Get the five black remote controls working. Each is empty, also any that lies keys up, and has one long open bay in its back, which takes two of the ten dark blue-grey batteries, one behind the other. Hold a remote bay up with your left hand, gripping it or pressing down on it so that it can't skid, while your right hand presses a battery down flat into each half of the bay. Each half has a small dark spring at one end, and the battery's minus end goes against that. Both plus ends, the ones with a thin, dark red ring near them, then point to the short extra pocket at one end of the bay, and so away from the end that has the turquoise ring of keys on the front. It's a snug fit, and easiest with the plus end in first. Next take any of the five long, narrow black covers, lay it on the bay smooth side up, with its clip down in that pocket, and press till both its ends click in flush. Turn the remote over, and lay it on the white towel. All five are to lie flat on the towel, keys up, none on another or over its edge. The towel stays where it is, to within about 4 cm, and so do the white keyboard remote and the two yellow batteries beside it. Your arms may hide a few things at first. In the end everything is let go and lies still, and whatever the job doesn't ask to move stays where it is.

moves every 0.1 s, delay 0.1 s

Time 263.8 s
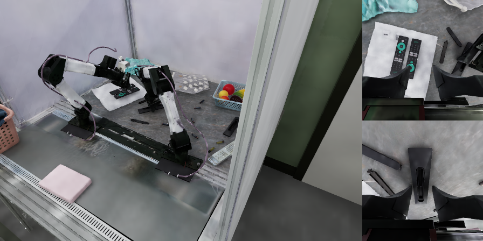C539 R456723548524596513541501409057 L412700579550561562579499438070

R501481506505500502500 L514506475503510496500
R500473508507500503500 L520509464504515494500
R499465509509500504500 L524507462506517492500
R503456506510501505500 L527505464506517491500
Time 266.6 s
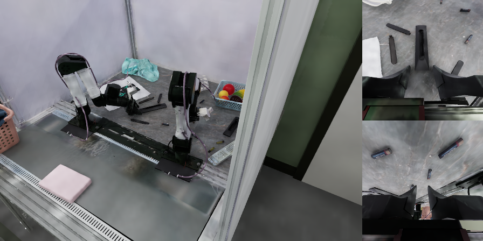C539 R500713498490599500503500400030 L437720545586538534537499407070

R507502494504498503500 L500505501
R506501495504498503500 L499504501
R505501495504498502500 L499504501
R505501495504498502500 L499504501
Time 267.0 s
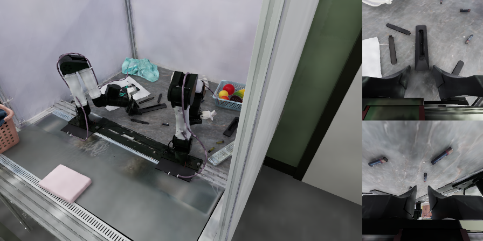C539 R503715495487599499500499400030 L437721545586537534537499407070

R504501496504498502500 L499505501
R505500497505499502500 L499505501
R503500499505499501500 L499503501
R501499501505498500500
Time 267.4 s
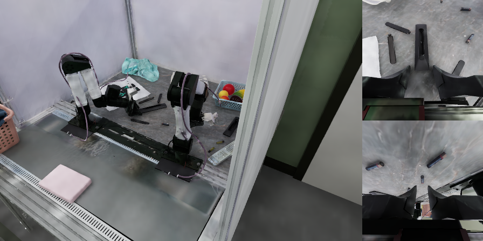C539 R505715493485599498500498400030 L437722545586538534537499407070

R500498502505498500500
R499498503505498500500
R499498503505498500500
R499498503504498500500
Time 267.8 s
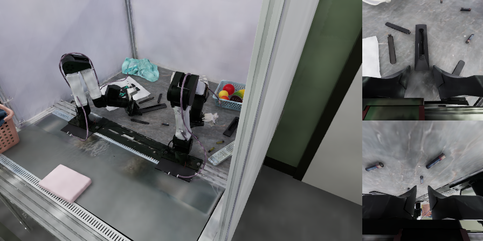C539 R505715492485599499499499400030 L437722545586537534537499407070

R500498503504498500500
R500499502
hold
hold
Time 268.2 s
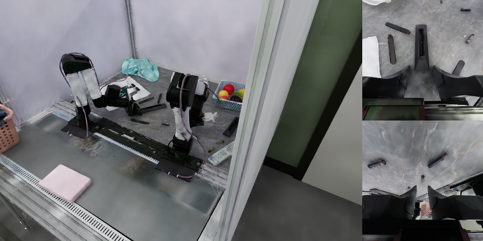C539 R505715493485599502501502400030 L437722545586537534537499407070

hold
hold
R501508499 L500501500500500500460
R501514499 L500501500500500500460
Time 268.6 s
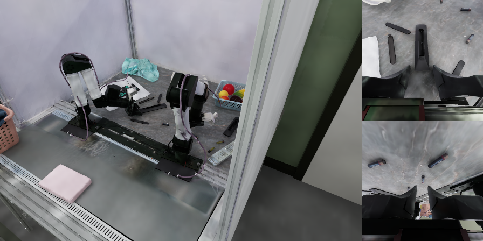C539 R505715493485599503502503400030 L437722545586537534537499407065

R501518498 L500501500500500500460
R501516499 L499501500500499501460
R502515501 L499501499500500501460
R502514501 L499501499500500501460
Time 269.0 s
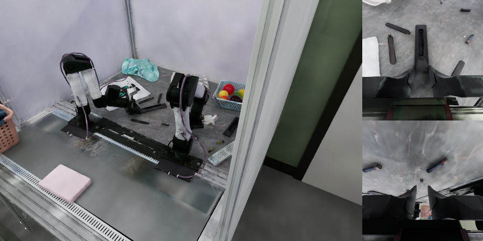C539 R505719492485599503501504400030 L437721545586537534537499407044

R501513501
R501511501
R501511500
R500511500
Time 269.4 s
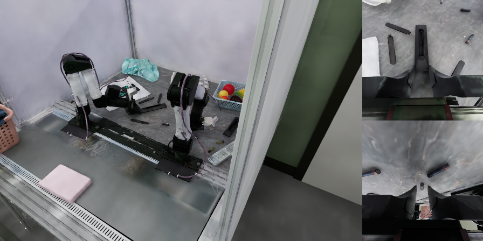C539 R505722492485599504501504400030 L437721545586537534537499407044

R500511499
R500508499
R500505500
R500504500
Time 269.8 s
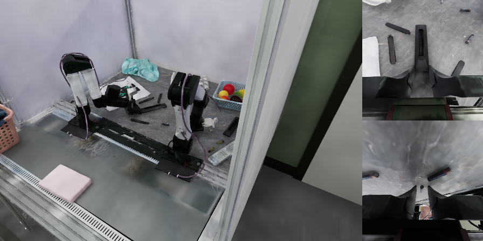C539 R505724492485599504501504400030 L437721545586537534537499407044

R499504499
R499504498
R499503498
R500503498
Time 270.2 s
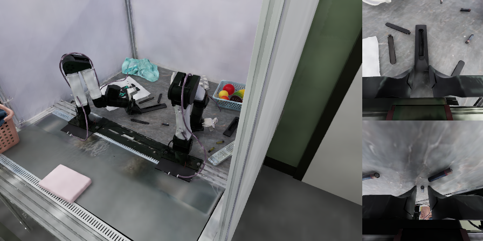C539 R505724493485599504501505400030 L437721545586537534537499407044

R500503498
R500503498
R500503498
R500503498
R500503498
R500503498
R500503498498500500469
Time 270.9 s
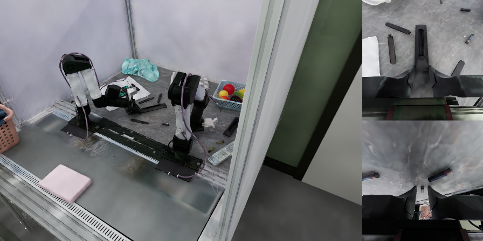C539 R505724493484599504501505400030 L437721545586537534537499407044

R500503498498500500469
R500502499498500500480
R501502500499500499491
R501502500499500499491
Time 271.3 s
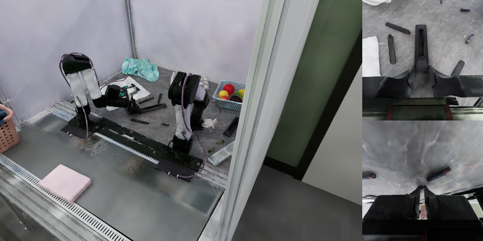C539 R504724492483598503501503400009 L437721545586537534537499407044

R501502500499500499491
R504490507506500496491
R506479513513500493491
R501469523516499491491
R495463532518498489491
R484468536512496490491
R478472540507497492491
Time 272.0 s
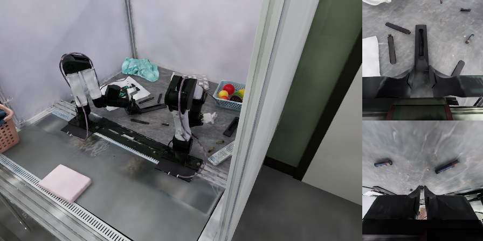C539 R503718497489598516505516401009 L437722545586537534537499407044

R477474540504498493491
R477477539502500493491
R476479537500500493491
R476479535500500493491
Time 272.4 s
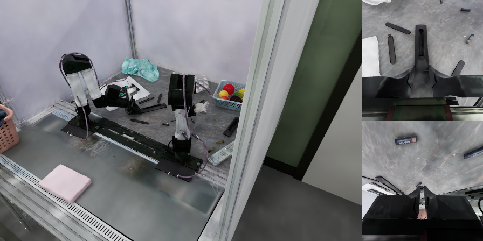C539 R496713507493598519514519403009 L437722545586537534537499407044

R476480536501500493491
R476481536501500492491
R476482535501500492491
R474484536501499492491
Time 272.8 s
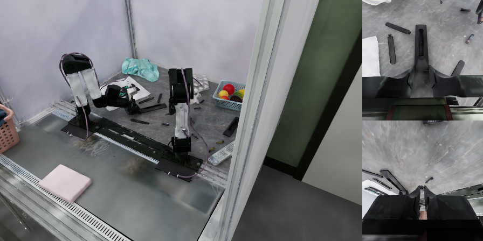C539 R487709517497598517520518404009 L437722545586537534537499407044

R474485535502499492491
R475487534502498493491
R474489535502498493491
R474490535502498492491
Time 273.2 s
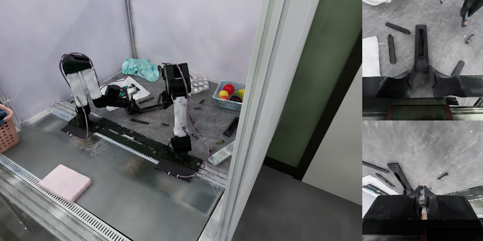C539 R477707529502599517527516405009 L437722545586537534537499407044

R474491535502498492491
R473492534502497492491
R474492533501497492491
R476492530501498492491
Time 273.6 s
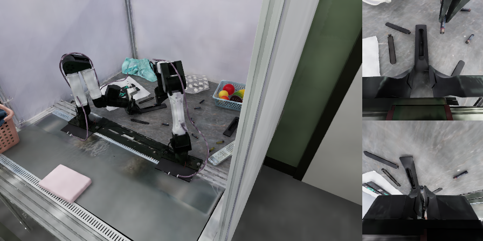C539 R467707541506598518533515407009 L437722545586537534537499407044

R484492521501499494491
R489497513500499494491
R493500509499500494491
R492502511499500494491
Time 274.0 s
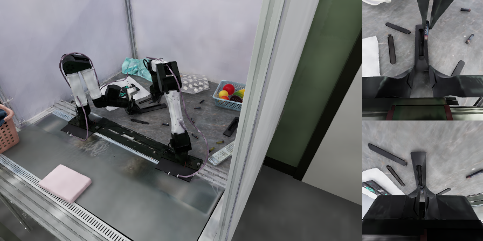C539 R461708547509598518536513408009 L437722545586537534537499407044

R492502510499500494491
R495502505499500495491
R498499502500501496491
R500498501500501496491
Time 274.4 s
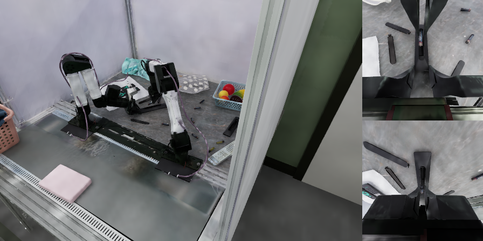C539 R459713550512598514538508408009 L437722545586537534537499407044

R500498501500501496491
R500501502500501496491
R500501501500501497491
R499497502501501497491
